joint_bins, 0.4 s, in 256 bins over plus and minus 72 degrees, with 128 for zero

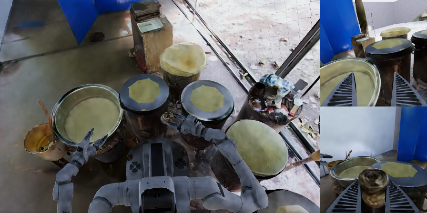R joints -113 -55 32 -142 64 -35 26, 459 -94 501, 59 77 -24, 79 -61 -2, 59. L joints 141 23 -61 -148 -41 29 -37, 404 359 454, 89 -32 -33, -39 -90 -18, 92. Camera -132 -21 1504, 56 -2 -83, -6 -100 -2

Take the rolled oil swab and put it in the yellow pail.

154 121 95 133 126 134 132 100 124 144 138 140 163 75 111 227
